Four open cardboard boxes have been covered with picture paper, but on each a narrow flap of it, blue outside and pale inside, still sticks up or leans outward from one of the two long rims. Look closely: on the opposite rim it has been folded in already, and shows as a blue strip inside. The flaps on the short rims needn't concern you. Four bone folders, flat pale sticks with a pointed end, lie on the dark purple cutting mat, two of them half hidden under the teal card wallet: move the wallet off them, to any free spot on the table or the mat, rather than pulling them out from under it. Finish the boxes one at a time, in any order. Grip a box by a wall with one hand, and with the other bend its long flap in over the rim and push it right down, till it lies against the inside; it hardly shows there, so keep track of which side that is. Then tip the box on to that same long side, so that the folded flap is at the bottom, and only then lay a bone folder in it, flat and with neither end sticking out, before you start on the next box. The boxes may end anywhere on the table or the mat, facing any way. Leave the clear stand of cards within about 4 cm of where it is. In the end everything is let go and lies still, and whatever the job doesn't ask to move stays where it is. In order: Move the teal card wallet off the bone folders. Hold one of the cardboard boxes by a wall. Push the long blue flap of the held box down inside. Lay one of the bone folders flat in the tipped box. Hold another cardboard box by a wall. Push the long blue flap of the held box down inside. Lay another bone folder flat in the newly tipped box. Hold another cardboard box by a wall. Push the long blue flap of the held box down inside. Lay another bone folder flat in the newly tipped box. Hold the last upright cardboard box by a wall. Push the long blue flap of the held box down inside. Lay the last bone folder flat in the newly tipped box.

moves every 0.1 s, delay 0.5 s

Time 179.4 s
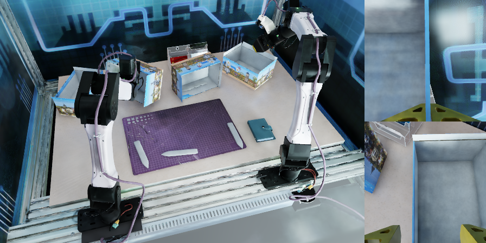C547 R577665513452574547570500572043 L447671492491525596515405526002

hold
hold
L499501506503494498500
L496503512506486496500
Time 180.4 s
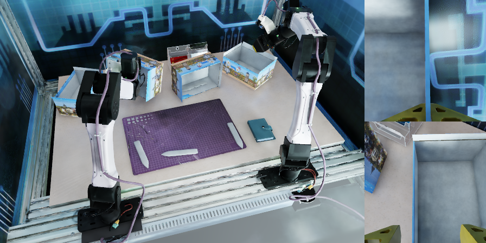C547 R577665513452574547570500572043 L447666495486516598512402518002

L488516506508479495500
L488519501504485497500
L490521498501490498500
L492524497499494499500
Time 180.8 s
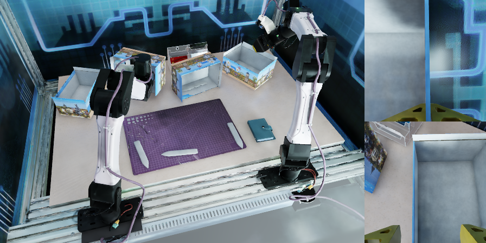C547 R577665513452574547570500572043 L448669502466507594505401509002

L495525498498496499500
L497527499497497499500
L498529500496498500500
L498527500496498500500
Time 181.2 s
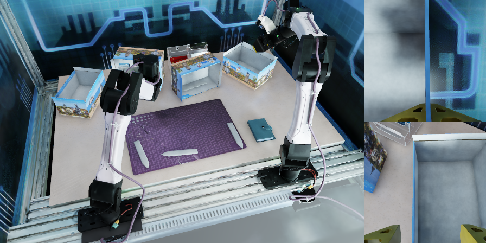C547 R577665513452574547570500572043 L447670505451499587500400499002

L499524500496499500500
L499521500496499500500
L499519500496499500500
L499519500496499500500
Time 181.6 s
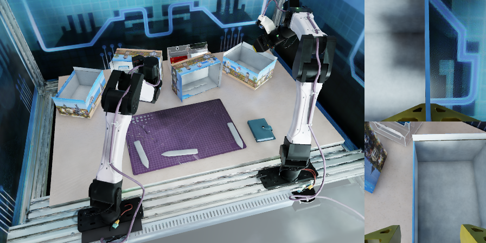C547 R577665513452574547570500572043 L445672504448497585500400497002

L499520500496499500500
L499518500496499500500
L499514500497499500500
L500507499
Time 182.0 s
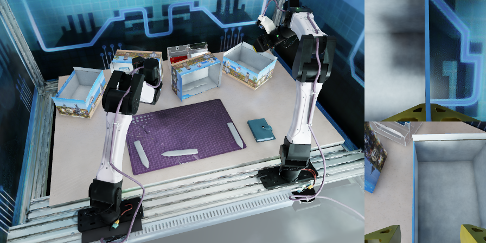C547 R577665513452574547570500572043 L445673504447497585500400496002

L500502499
hold
hold
hold
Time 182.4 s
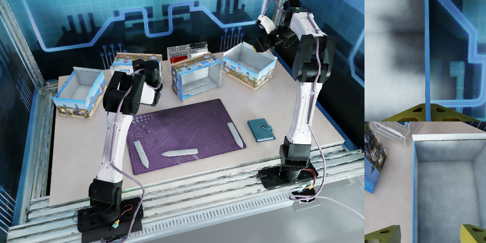C547 R577665513452574547570500572043 L445677504447499585499400498002

hold
L500501500498500501540
L500502500498500501540
L500501500499500501540
L500501500499500500540
L500502500499500500531
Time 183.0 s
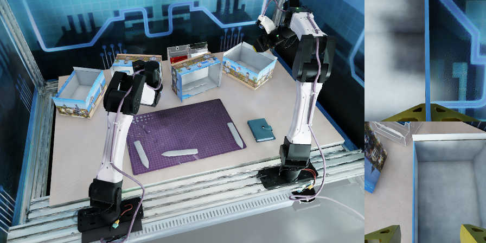C547 R577665513452574547570500572043 L445678504446499584499400499002

L500501500499500501512
hold
hold
hold
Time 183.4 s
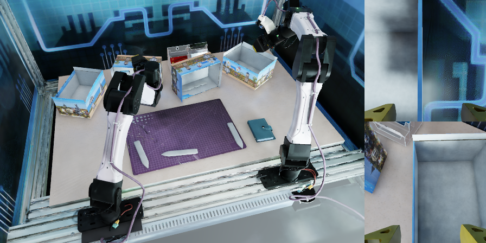C547 R577665513452574547570500572043 L445678504446499584499400499058

L499501487
L498500473
L497498459
L496485452
L496472461507500499500
L497470461505502499500
L499477459500505500500
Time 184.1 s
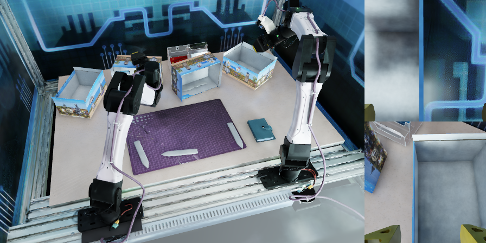C547 R577665513452574547570500572043 L445679503446501584500400500079

L500484462497506501500
L504489468493510503500
L507497473488514504500
L510507471482518506494
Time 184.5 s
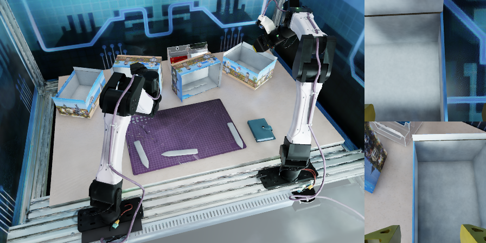C547 R577665513452574547570500572043 L445682490447505585501400506079

L511511470479519507494
L511514470478520508494
L511517469477520508500
L510520468476521508500
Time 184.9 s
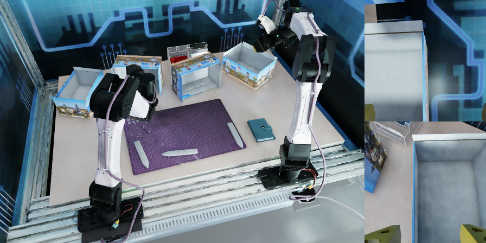C547 R577665513452574547570500572043 L444677479450507586502400509079

L509522466475520508500
L507523465474520508494
L506524464474519508494
L505526462474520508495
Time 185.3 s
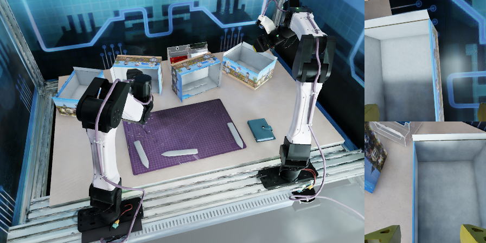C547 R577665513452574547570500572043 L447677471463519591509403524072

L505528460473519508500
L505528459473519508500
L506527458473520508500
L506524459474520508494
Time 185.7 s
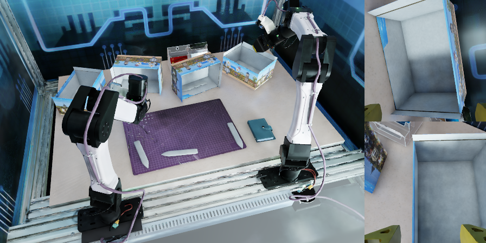C547 R577665513452574547570500572043 L450678463477535591521411540068

L505519460476519507494
L506513462477519506494
L506509464478519505500
L506508463478519505500
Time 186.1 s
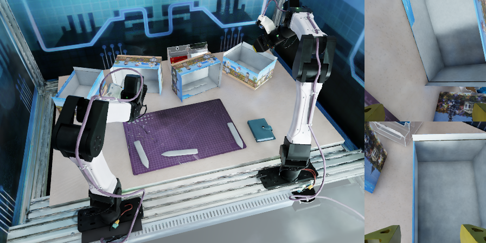C547 R577665513452574547570500572043 L453682453489554584535424554065

L506509462478519505500
L505510460477519505495
L505510459477518505495
L505509459477518505494
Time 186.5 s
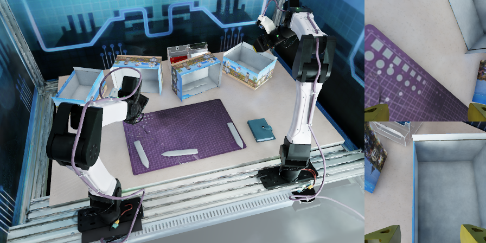C547 R577665513452574547570500572043 L455688443497572569551441563058

L506511458477518505500
L506512457476518505500
L507514456474519505500
L506513465479514503500
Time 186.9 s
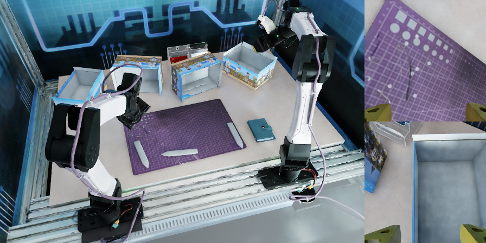C547 R577665513452574547570500572043 L456691434502585553565458564054

L506512466481513503495
L505511467482512503495
L505509469482512502500
L504508475485509501500
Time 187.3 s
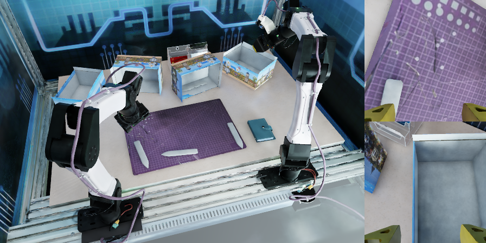C547 R577665513452574547570500572043 L457692425502593536576475560050

L503507477487507501500
L503506477488507500500
L503505478488507500500
L503505479488506500500
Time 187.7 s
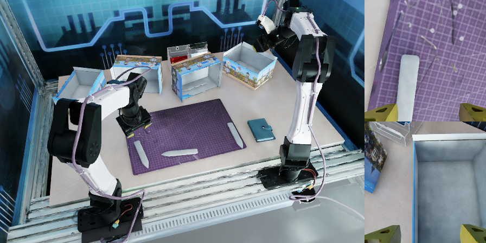C547 R577665513452574547570500572043 L459694418501597522584487553046

L504505479488506501500
L504506478487506501500
L503505480488505500500
L501504483490503500500
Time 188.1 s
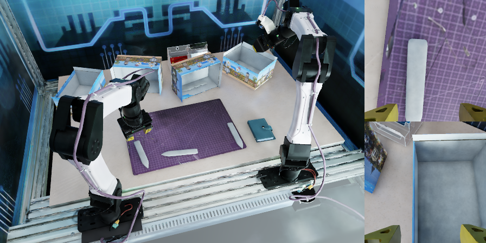C547 R577665513452574547570500572043 L459695414500599514587493548046

L500503485492502499500
L501503487493502499500
L501503487493501499500
L501503488494501499500
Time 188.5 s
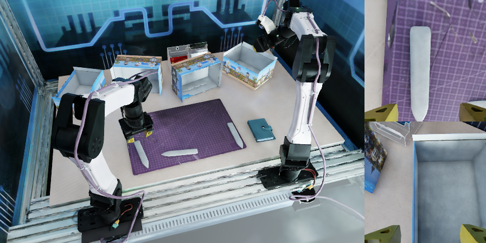C547 R577665513452574547570500572043 L460696411499600508590498544046

L501502489495501499500
L501502492496501499500
L501502495
L500501497
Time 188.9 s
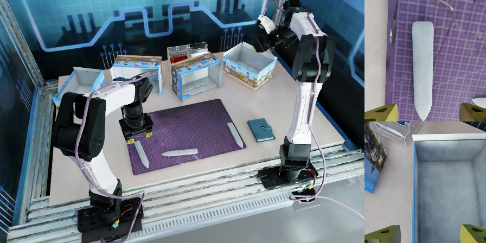C547 R577665513452574547570500572043 L460696410498600506591499543046

hold
hold
hold
hold
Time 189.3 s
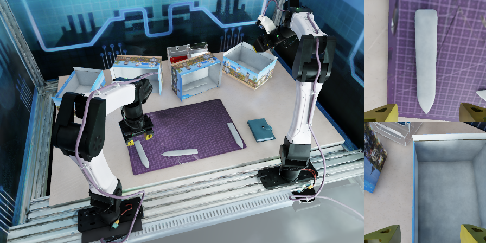C547 R577665513452574547570500572043 L460697408499600502591500542046

L502514496
L505528491
L506539488500499500500
L506540492502497500500
L505535501504496499500
L505524507506496498500
L503521509505496498500
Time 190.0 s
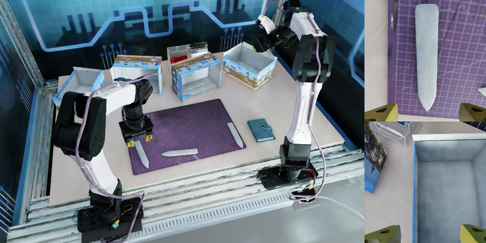C547 R577665513452574547570500572043 L461698406499600500591501541046

L503519509505496499500
L502517506504496499500
L501512503503497499500
L501507503503497499500
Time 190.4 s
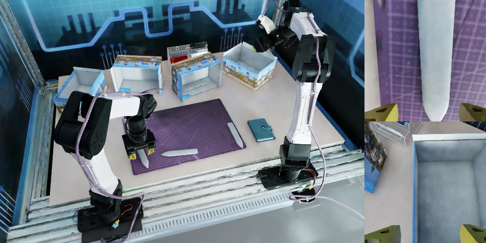C547 R577665513452574547570500572043 L462709401498600496592503539046

L501506503503497499494
L500506502502497500494
L500506501502497500488
L500505500501498500488
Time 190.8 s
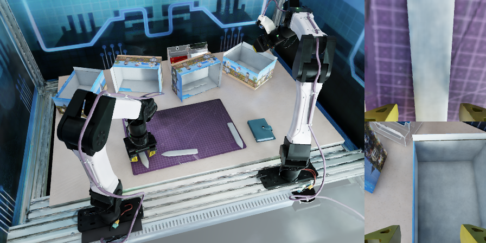C547 R577665513452574547570500572043 L462713402499600498592502540046

L500505499501498500488
L499505499500499500488
L499504498500499501488
L499503498500499500490
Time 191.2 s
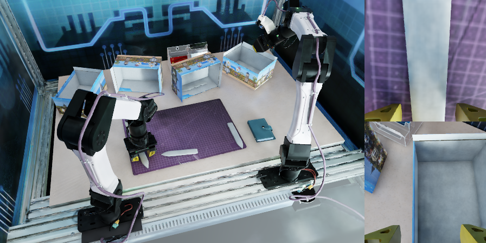C547 R577665513452574547570500572043 L462714403500600500591501540038

L499503498499499500492
L499503498499500500494
L499503498499500500494
L499493498499500500504
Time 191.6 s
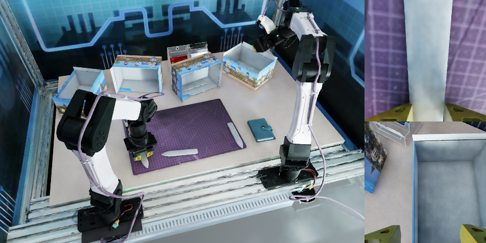C547 R577665513452574547570500572043 L462714403500600500591500542023

L499483498
L500483499
L500484499
L500484500
